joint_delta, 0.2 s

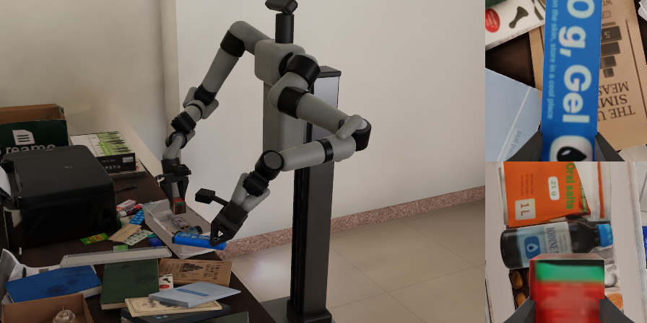R joints -29 9 -61 -96 -20 53 -58, 437 147 119, -4 42 -91, 100 9 0, 30. L joints 43 71 48 -118 29 35 -55, 402 435 127, 42 -32 -85, -60 -80 0, 27. Torso joints 697. Base. Camera 776 1715 832, -31 -89 -34, -94 33 0

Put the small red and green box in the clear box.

R495410477588482477490495 L500500500500500500500494 B500500500
